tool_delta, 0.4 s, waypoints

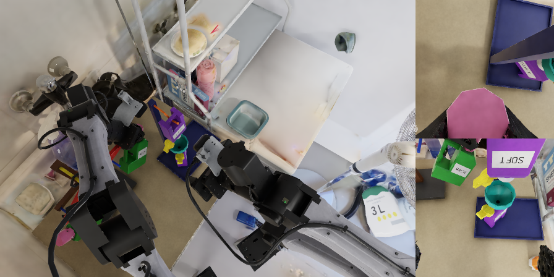R -12 635 201, -60 64 47, 62 0 79, 94. L -207 717 320, 32 89 33, 84 -11 -53, 33. Camera 987, 0 92 39, 100 0 0

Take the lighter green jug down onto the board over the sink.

R500500500500500500501 L501489472492522494467
